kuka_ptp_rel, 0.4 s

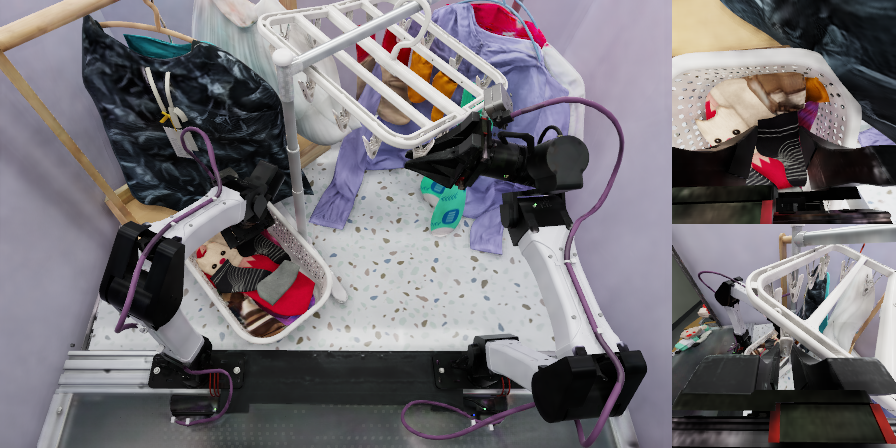R joints 4 65 64 30 -74 29, 248 -113 432, 16 98 13, 99 -16 -3, 14. L joints -25 95 64 -49 -30 -60, 305 226 65, 35 38 -86, 63 -77 -9, 65. Camera -165 16 957, 49 -1 -87, 0 -100 1

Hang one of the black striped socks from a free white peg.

R: PTP_REL {A1 -0.15, A2 0.28, A3 -0.65, A4 2.73, A5 0.05, A6 1.51}
R: GRIP(41.6)
L: PTP_REL {A1 -0.27, A2 -3.03, A3 3.98, A4 -4.23, A5 -0.01, A6 1.58}
L: GRIP(54.4)
